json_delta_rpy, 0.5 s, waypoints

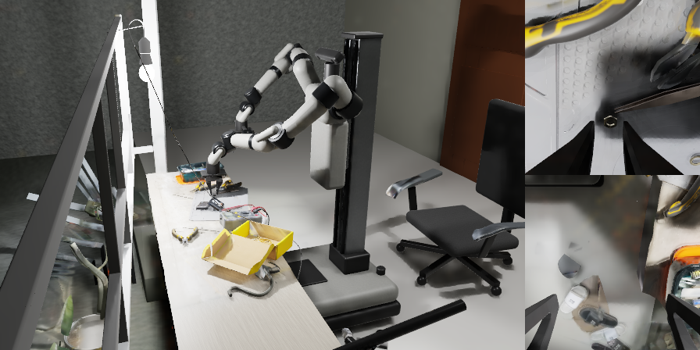R 242 -350 139, -1 2 -100, 100 -1 -1, 89. L 431 -171 18, 0 -1 -100, -99 16 0, 23. Camera 939 1749 816, -33 -88 -34, -93 36 0

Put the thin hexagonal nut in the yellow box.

{"right": {"position": {"x": -0.1, "y": 0.1, "z": 0.1}}, "left": {"position": {"x": -0.7, "y": -1.3, "z": -10.2}, "rotation": {"roll": -0.2, "pitch": 0.2, "yaw": -0.1}, "grip": 0.05}}
